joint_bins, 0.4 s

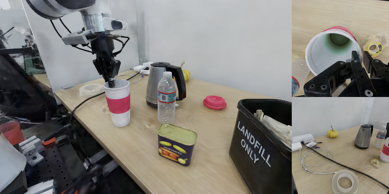R joints 2 -16 7 -162 -2 147 3, 359 45 150, 0 -6 -100, -12 99 -6, 16. Camera 133 -412 336, 59 68 -45, 74 -67 -3

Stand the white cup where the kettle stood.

129 129 127 129 128 128 128 0
